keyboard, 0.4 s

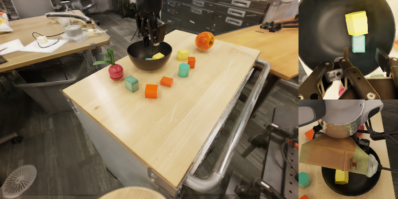R -2 225 492, 0 100 1, 59 1 -81, 48. Camera 313, -2 70 71, 100 2 0

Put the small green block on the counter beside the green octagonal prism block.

> f1
